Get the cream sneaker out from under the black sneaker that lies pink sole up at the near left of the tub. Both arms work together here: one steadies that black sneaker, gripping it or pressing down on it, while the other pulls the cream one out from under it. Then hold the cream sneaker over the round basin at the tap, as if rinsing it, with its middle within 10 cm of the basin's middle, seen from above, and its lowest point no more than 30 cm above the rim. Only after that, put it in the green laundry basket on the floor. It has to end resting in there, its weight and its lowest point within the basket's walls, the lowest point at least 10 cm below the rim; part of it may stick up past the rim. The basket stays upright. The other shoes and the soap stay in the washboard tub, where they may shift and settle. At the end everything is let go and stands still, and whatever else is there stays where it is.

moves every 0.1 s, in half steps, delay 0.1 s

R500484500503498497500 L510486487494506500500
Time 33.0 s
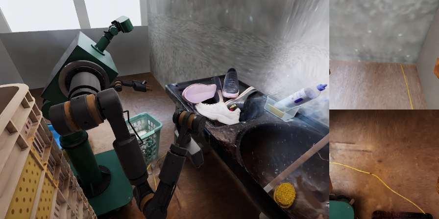C534 R532650369528595513542500409072e490638314 L469662572586537535539498408072e337646515

R504468502507498494500 L520474471487512499500
R506442502513498488500e524474473 L537450450481522499500
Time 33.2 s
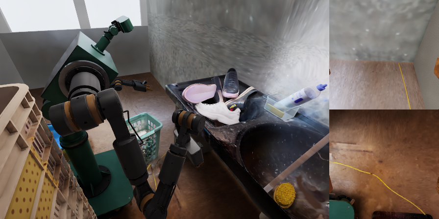C534 R532648369529594515543501410072e491637313 L470661570587539531536495407072e337647519

R507422503519496486500e530466469 L549434433472528500500
R514408503515490484500 L549416427468530500500
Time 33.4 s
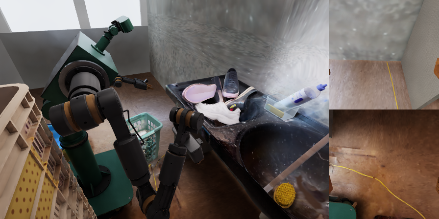C534 R532641370533592521545504411072e494635311 L474655564589541520528486405072e338647529

R518400509514488486500 L546410424465530501500
R526400515509484489500 L540406421464528503500
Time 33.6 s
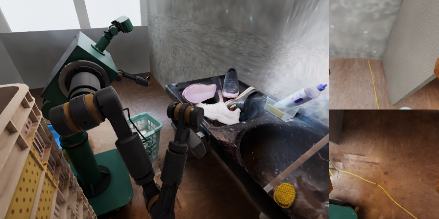C534 R533631371537589528550507414072e499631310 L479647556590543505518473405072e345648542

R535402521504480491500 L534404421462526504500
R544408531498476495486 L526402420461524506500
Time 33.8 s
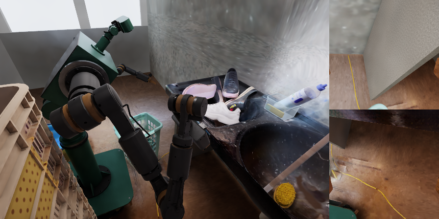C534 R536620372538586534557507418072e506625312 L483637547589545489509459409072e354648552

R551412538493472497486 L520404419461520510500
R560426548487472499493 L516408414464514514500
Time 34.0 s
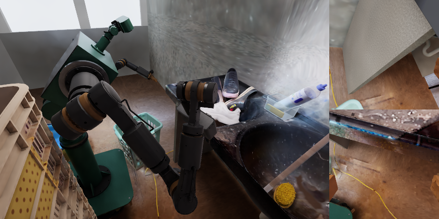C534 R540611376536586536565505424063e515616315 L485628538586545475504446416072e365647560

R566436555484474502500 L515410409468510515500
R570454563481478503500 L522420399472504517500
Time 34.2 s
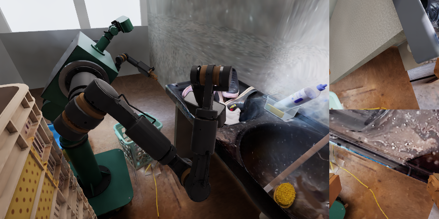C534 R547604380532588534573500431059e523607319 L486619529581547465505435424072e380645563

R574468567481482503500 L528430395476500516500
R573484571481486503500 L535442387482498517500
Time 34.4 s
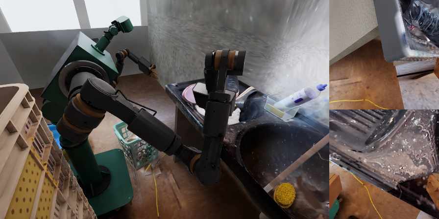C534 R554599387528591531578496438059e529598325 L489612519578549460510428431072e396644560

R572492572481490503500 L543454388491496518500
R572504572482496501500 L550462387496494516500
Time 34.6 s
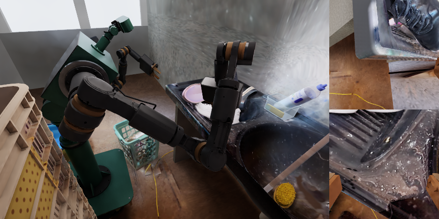C534 R562598395526593526582493443059e533592331 L492607508575552459517425436072e412640553

R572512572485500500500 L557470387500492515500
R569522573487504499500 L562480389504492517500e591456356
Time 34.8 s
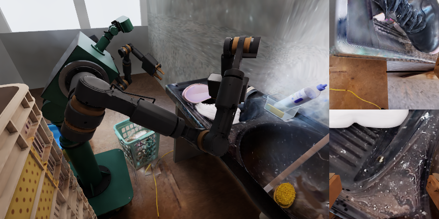C534 R570599402525595520582490444059e535586338 L498604496573557461525426437072e425635543

R567526575487508499500 L565486393507490516500e568456344
R561530572488510497500 L566490391506490513500
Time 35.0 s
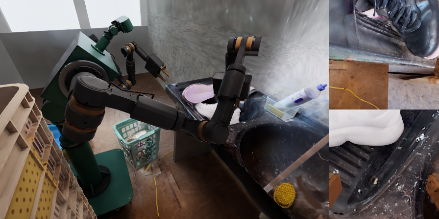C534 R578601410526595515581487443059e536582346 L506603486570562466532429437072e435630530

R560532570491512496500 L568494396510492513500
R551532560493512497500 L563498409513492512500e528448388
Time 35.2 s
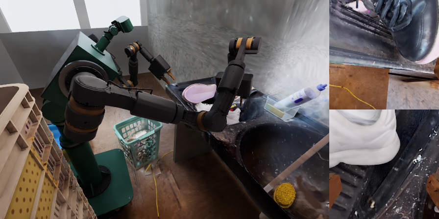C534 R585605418528595511579483441059e536579354 L513603475568567471538433436072e440625518

R542528550495512496500e498456542 L556496419511494511500e513454382
R529520535497510497500e502456522 L536500437505496509500
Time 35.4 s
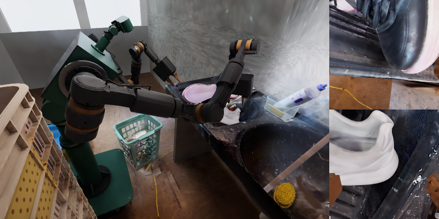C534 R590608424530595508576481438059e535576360 L520603466566571476543438434072e443620508

R523512518496508498500 L525498459503496503500
R511506509 L513498479e494488461
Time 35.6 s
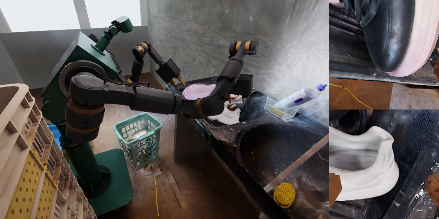C534 R593610427531595506575480436059e535572362 L524603460565573479546440434072e444616500

R503502503 L501498492e491496468
L498500495
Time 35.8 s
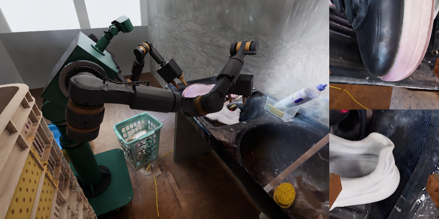C534 R593611428531595506574480436059e535571363 L525603459565573480546441434072e443615498

hold
hold
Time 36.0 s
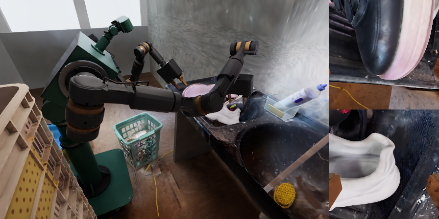C534 R593611428531595506574480436059e535571364 L525603459565573480546440434072e443615497

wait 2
R507516499498502499500 L502510490504502502500
R511532500 L506518481508504501500
R514544502498502499500 L513526479506504500500e480504464
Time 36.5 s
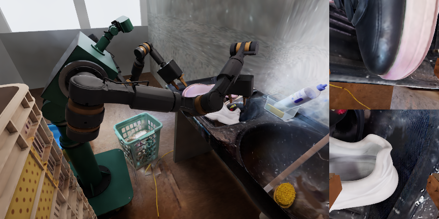C534 R595612428531595505573479435059e535571364 L525604458564574481546442433072e443615496

R517554500496502498500e501498498 L518530482504502500500e474508453
R515552500e503494497 L518534482
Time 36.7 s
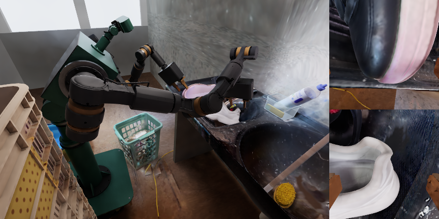C534 R596618429532595504573478435059e535572364 L527607456565574482545444431072e441616493

R517546494 L520530489
R513538499 L519524495e482502469
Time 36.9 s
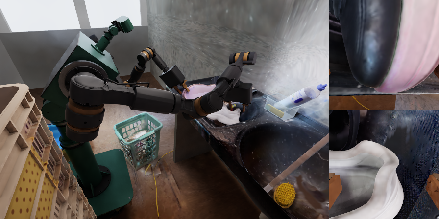C534 R598623429532595503572477435059e535572364 L529610454564574481545444430072e439616490

R509534499 L517520496e479498461
R504518502500502500460 L506512491499500502460
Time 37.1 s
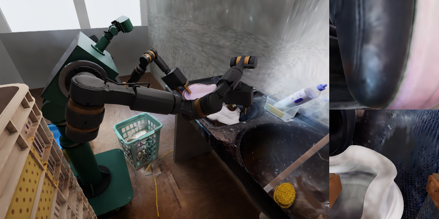C534 R599626428532595503572477435059e535573364 L531612454565574482545444430072e438617488

R500504500500502500460e503488499 L501504498501500503460
R500500500500500500460e503488499 L500500500500500500460
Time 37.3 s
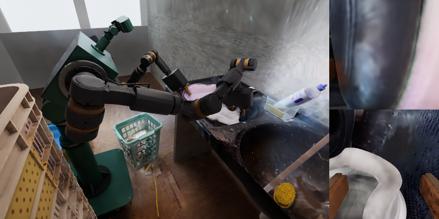C534 R599628429532595503572477435044e535573364 L532613453564575482545445430062e437617486

R503498497498500499462 L500498500500500500460
R500500500500500500474 L500500500500500500460
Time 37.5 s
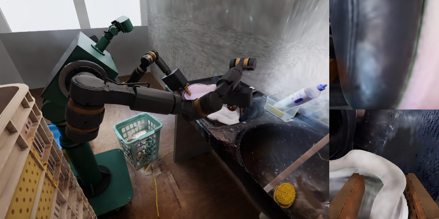C534 R600628429532595502573477435024e535572364 L532614453564575482546445430061e437616486

R500500500500502500480 L500500500500500500460
R500500500500502500480
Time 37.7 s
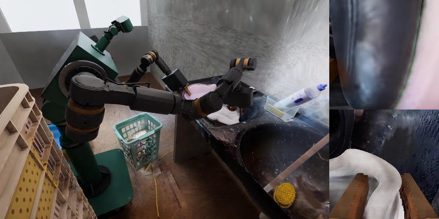C534 R600628429533595502572476435021e535572364 L532614453564575482546445430060e437616486

R500500500500498500480
hold
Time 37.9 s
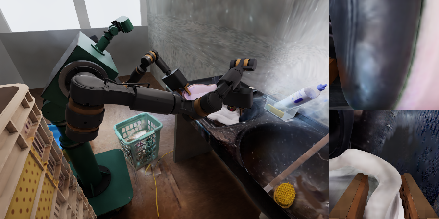C534 R600629428532595502572477434021e535572364 L532614453564575482546445430060e437616486

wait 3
R503484499496500494490
R505466498491500485490
R508452497489500480490
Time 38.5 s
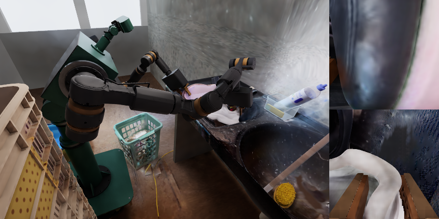C534 R600627428535594500571473435021e535572365 L532614453564575482546445430060e437616486

R510444496487500478490
R520436489487500478490e502458501
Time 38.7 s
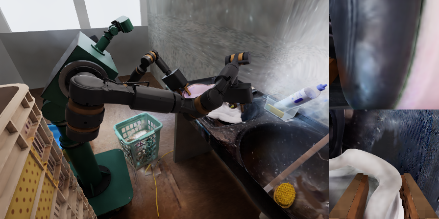C534 R601621428542590495569464437021e535569365 L532614453564575482546445430060e437616486

R528432483489500480490e503452499
R543428463491500485490
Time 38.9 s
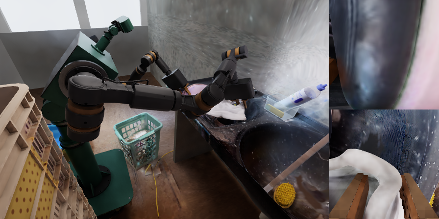C534 R603615426549587491566456439021e535565365 L532614453564575482546445430060e437616486

R552430452494500489490
R549430444499502497490
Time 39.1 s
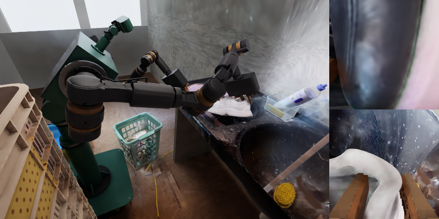C534 R608607422553584489564451441021e536560364 L532614453564575482546445430060e437616486

R541430446505502504490
R530444463507502505490
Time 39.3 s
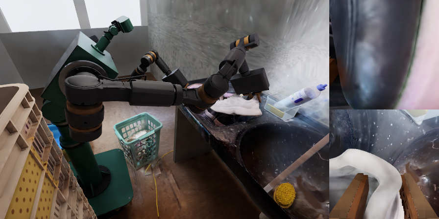C534 R613600416553584488564451441021e536556361 L532614453564575482546445430060e437616486

R518458477504502506490
R508478490
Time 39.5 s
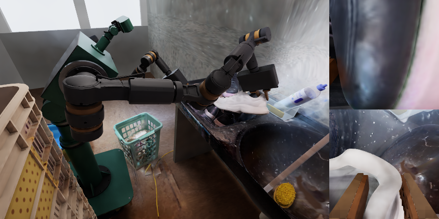C534 R616595412551585489564454439020e536552360 L532614453564575482546445430060e437616486

R503492499
hold
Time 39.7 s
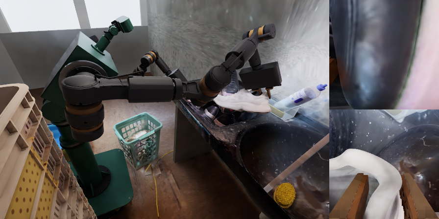C534 R616593411550586489565454439020e536550360 L532614453564575482546445430060e437616486

hold
hold
R501492481 L500500500500500500514
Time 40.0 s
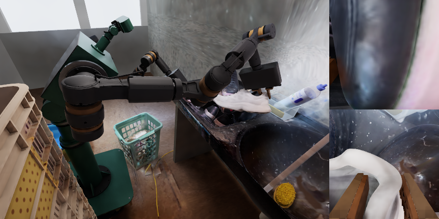C534 R616593411550586489565454439020e536550360 L532614453564575482546445430060e437616486

R504484463
R511474431501502503490
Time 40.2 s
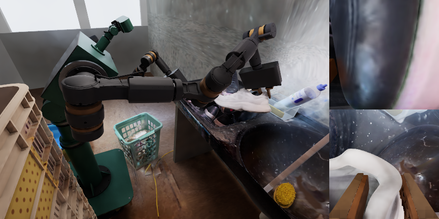C534 R616592410550586490565455439021e536550358 L532614453564575482545445430067e437616486

R513466410503502503490 L500500500500500500493e489498480
R515460394504506500490 Le487498478
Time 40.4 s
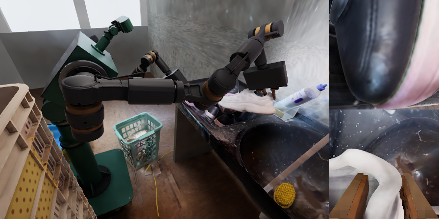C534 R617589402549587491565456438021e537550351 L532613453564575482545445430071e437616485

R515458388504508495490
R517460384505510489490 L500500500500500500506
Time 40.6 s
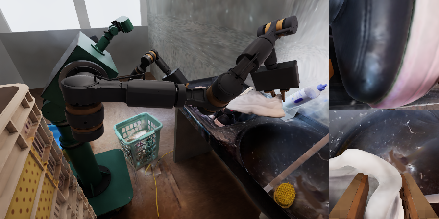C534 R619585390550586491564457436021e537549342 L532613453564575482545444430067e436616484

R515464383507512483490 L500500500500500500506
R518470382508518475490 L488484504
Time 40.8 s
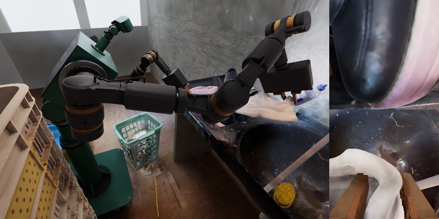C534 R621581378553584490559455433021e537550332 L532613453564575482545444430071e436616484

R518476380508522469490 L473468508
R523484380512528464490 L455460505493516491500e477518488
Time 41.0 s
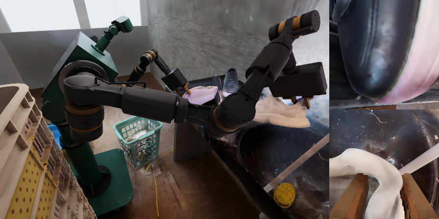C534 R622578366561579489550452428021e535552320 L530612454563575482546445430072e435616483

R527488381516532461490 L438462503485528483500e464540498
R532494384515534467490 L436482498480536481500
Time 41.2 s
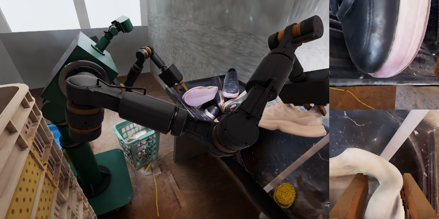C534 R625576354570570486534450420021e532556309 L524607454565571474537440429072e433618483

R538498384516536472490 L441496496479542477500
R537498398514530482490e480494459 L439502497477542476500
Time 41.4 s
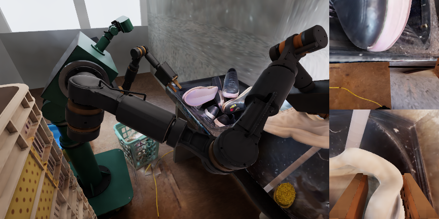C534 R629575342576562480517452414021e530558301 L517605453566563459521433429072e428624485

R533500414512524492490e486480475 L437504496479544477500
R526496435509520495490 L432508496481544477500
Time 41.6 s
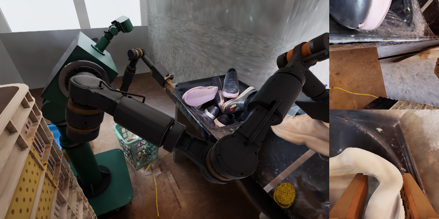C534 R633575332577559475506455411021e528557298 L511604452563553443502426433072e423631488

R517496457508514497490 L428512497480544479500
R508498480505506498490 L417532492489542489500
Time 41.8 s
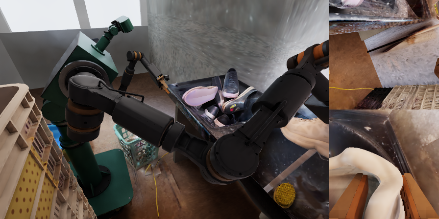C534 R635575326576559472500457409021e527556297 L503605451555543429483422440072e418636492

R502500494e494478493 L409548489497538497500
Re496476494 L438562488510526519500
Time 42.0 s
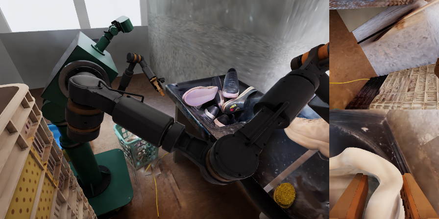C534 R636575325576559472498459409021e527556296 L493609449544539420472421446072e414640496

R500496496 L470572488525512540500
L491546490521518532500
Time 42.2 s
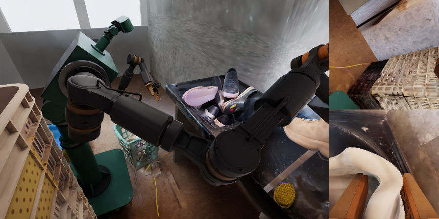C534 R636575324576559472498459409021e526554296 L487617448533549419476421443072e414640497

L501524492513528520500
L505510498506524511500
